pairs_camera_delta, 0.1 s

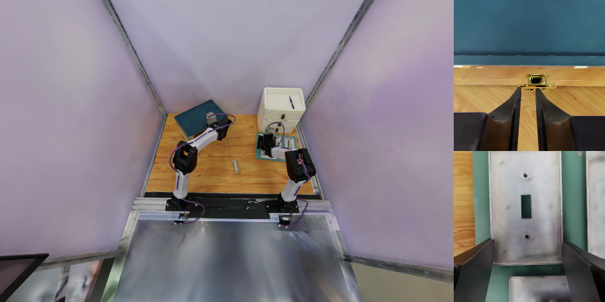R 282 -46 1093, 11 -35 93, 99 12 -7, 69. L -117 -138 1025, -52 -34 78, 81 -49 32, 12. Camera 954, 0 -50 -86

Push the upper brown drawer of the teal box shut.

R: position x=+0 y=+0 z=+0 grip=-13 | L: position x=+2 y=-8 z=+4 rotation rx=-0.1 ry=+1.0 rz=+0.7 grip=-1
